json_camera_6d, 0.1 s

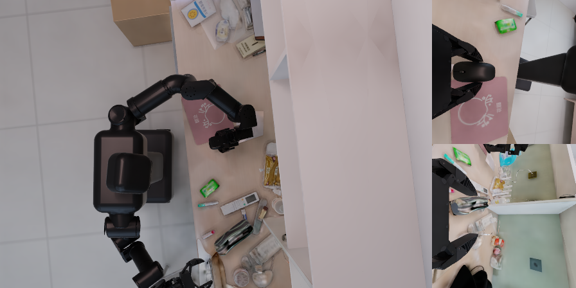R -22 568 1776, 91 -35 24, 36 93 -1, 94. L 16 -6 1925, -41 15 90, -26 -97 5, 58. Camera 2001, -2 -3 -100
{"right": {"position": [-0.022, 0.568, 1.776], "rotation": [0.222, -0.092, -0.971, 0.360, 0.933, -0.006], "gripper": 0.094}, "left": {"position": [0.016, -0.006, 1.925], "rotation": [-0.877, 0.213, -0.431, -0.257, -0.965, 0.046], "gripper": 0.058}}

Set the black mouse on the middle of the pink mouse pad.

{"right": {"position": [-0.022, 0.568, 1.776], "rotation": [0.222, -0.092, -0.971, 0.360, 0.933, -0.006], "gripper": 0.094}, "left": {"position": [-0.013, -0.083, 1.945], "rotation": [-0.896, 0.091, -0.435, -0.123, -0.991, 0.044], "gripper": 0.045}}
